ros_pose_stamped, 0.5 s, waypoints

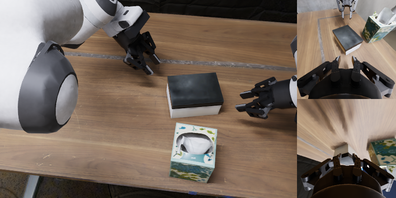R 545 -254 111, 24 62 -75, -93 37 0, 40. L 654 29 112, -25 -62 -74, -93 36 1, 41. Camera 88 -16 796, 54 5 -84, 10 -100 0
right_pose: {position: {x: 0.5445, y: -0.2543, z: 0.1106}, orientation: {x: -0.524, y: 0.774, z: 0.202, w: 0.294}}
right_gripper: {position: 0.0402}
left_pose: {position: {x: 0.6539, y: 0.0285, z: 0.1121}, orientation: {x: 0.530, y: -0.769, z: 0.199, w: 0.297}}
left_gripper: {position: 0.0406}

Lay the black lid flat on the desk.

right_pose: {position: {x: 0.5565, y: -0.2177, z: 0.0769}, orientation: {x: -0.525, y: 0.773, z: 0.202, w: 0.293}}
right_gripper: {position: 0.0400}
left_pose: {position: {x: 0.6370, y: -0.0090, z: 0.0784}, orientation: {x: 0.530, y: -0.770, z: 0.199, w: 0.296}}
left_gripper: {position: 0.0401}
